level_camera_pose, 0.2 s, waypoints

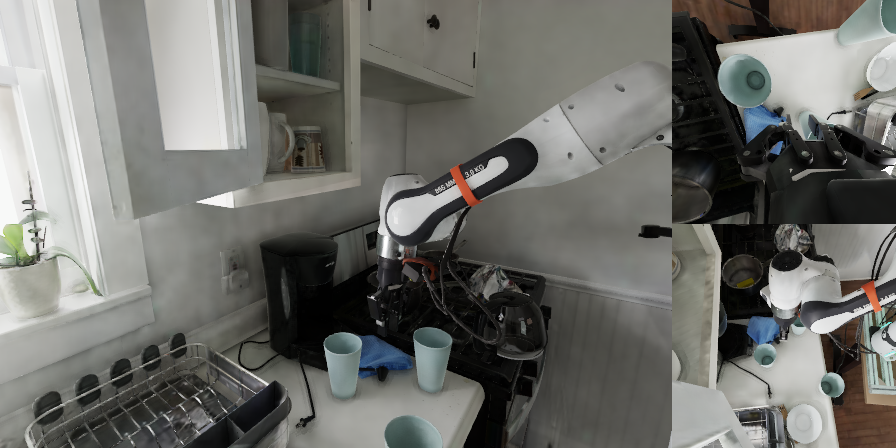R 111 400 674, -9 99 -8, -73 -12 -67, 37. Camera 566, 0 22 97, 100 2 0
R528600418491599492427488433037

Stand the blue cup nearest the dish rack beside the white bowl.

R523600418489599494413488452037
